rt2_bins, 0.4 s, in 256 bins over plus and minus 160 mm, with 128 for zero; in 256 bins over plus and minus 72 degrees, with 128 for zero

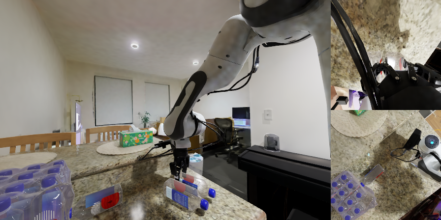R 472 -119 42, 0 0 -100, 9 -100 0, 52. Camera 113 328 363, 72 -70 2, -70 -72 -2

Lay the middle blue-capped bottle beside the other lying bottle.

0 128 128 128 128 128 128 142
